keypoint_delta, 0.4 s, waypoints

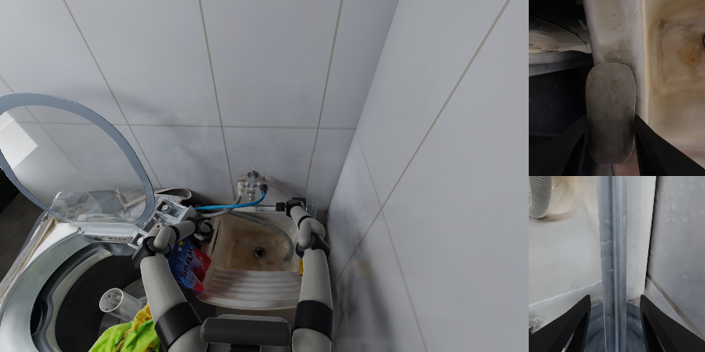R 168 1067 693, 22 91 34, 11 -37 92, 45. L -305 1084 564, -9 96 28, 97 14 -18, 41. Camera 1108, -1 75 66, 100 1 0

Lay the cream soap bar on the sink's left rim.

R500500500500502496501499504 L501502501490499501512503497
